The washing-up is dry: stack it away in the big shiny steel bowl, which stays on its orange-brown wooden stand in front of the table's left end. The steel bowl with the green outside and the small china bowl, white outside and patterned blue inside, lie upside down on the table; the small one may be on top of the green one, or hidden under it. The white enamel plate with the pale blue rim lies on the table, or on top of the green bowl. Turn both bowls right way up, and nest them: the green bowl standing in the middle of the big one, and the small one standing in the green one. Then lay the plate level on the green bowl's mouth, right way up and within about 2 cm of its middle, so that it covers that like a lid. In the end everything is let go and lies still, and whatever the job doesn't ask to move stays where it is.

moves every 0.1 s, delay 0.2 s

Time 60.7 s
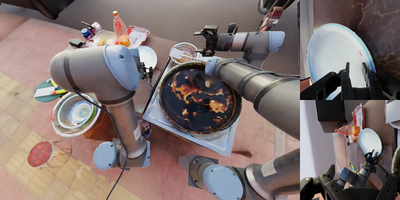C566 R548610384418530548524595480088 L471685408508567574493574434022

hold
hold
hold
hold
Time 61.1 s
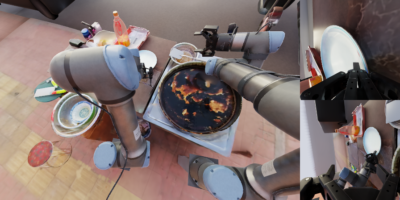C566 R548610384418530548524595480088 L471686407508567574493574433000

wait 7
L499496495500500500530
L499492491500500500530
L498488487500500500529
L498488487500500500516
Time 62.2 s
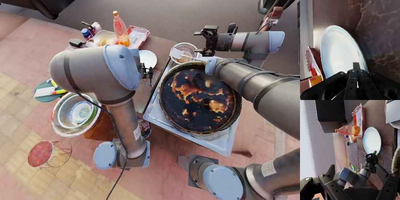C566 R548610384418530548524595480088 L470685406508567574493574433014

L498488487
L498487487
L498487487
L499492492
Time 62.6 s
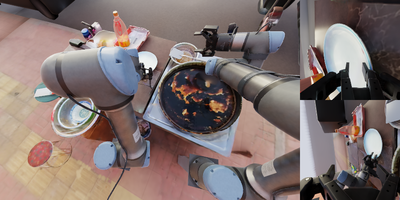C566 R548610384418530548524595480088 L470681402508567574493574433030

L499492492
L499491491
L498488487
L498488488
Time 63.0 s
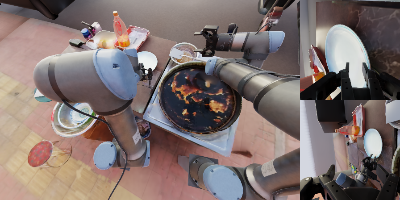C566 R548610384418530548524595480088 L470678398508567574493574433030

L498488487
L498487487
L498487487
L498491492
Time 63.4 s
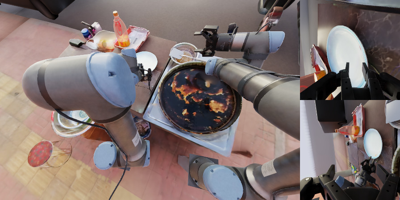C566 R548610384418530548524595480088 L469674394508567574493574433030

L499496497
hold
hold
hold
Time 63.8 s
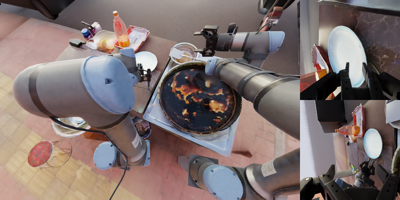C566 R548610384418530548524595480088 L469672392508567574493574433030

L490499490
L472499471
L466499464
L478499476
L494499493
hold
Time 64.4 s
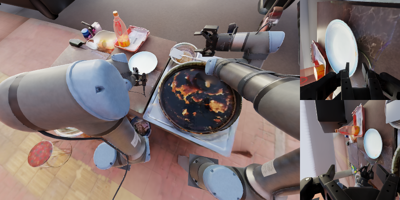C566 R548610384418530548524595480088 L460672382508567574493574433030

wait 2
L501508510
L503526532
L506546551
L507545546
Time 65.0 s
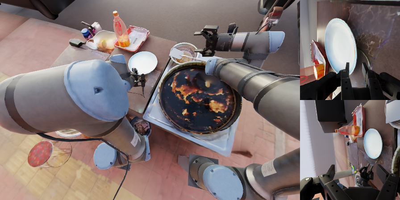C566 R548610384418530548524595480088 L460675386508567574493574434030

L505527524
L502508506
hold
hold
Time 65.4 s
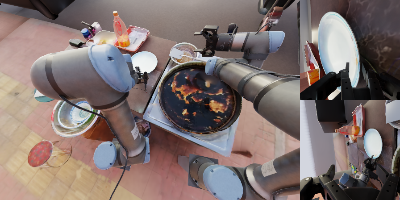C566 R548610384418530548524595480088 L461686398508567574493574434030

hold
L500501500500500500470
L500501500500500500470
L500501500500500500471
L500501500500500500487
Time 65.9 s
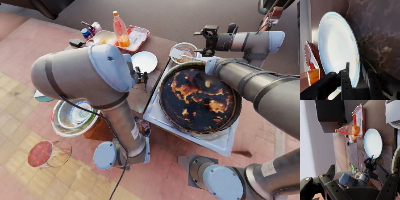C566 R548610384418530548524595480088 L461686398508567574493574434022

hold
hold
hold
hold
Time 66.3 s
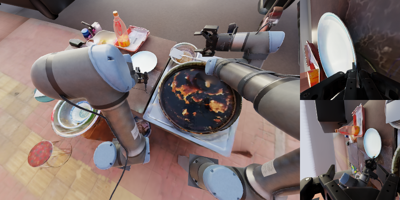C566 R548610384418530548524595480088 L461686398508567574493574434004

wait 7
L500486501
L500455502
L500425502
L500427501
L500459500
L500487501
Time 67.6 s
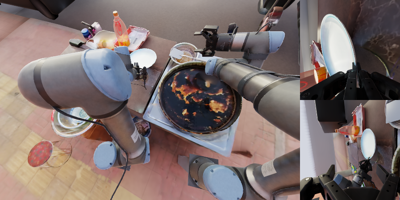C566 R548610384418530548524595480088 L461667397508567573493574433004

L500496502
L500497502
L500497502
L500498501
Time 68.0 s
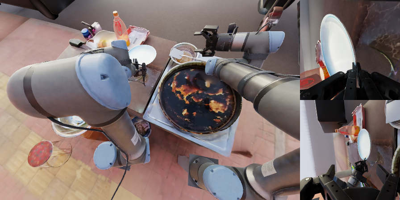C566 R548610384418530548524595480088 L461664397508567574493574433004

hold
hold
hold
hold
